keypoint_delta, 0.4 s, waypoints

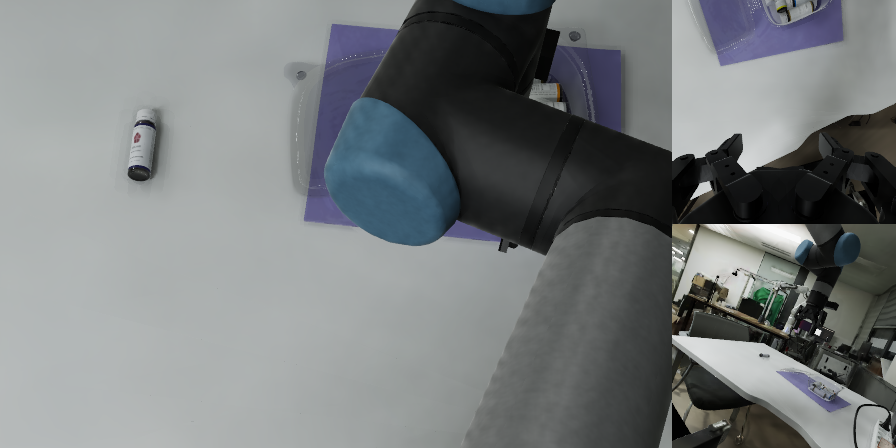R 88 759 411, 0 100 -5, 95 -1 -30, 85. Camera 1007, 0 88 48, 100 0 0

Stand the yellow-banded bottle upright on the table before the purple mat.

R583585665497499460507500522
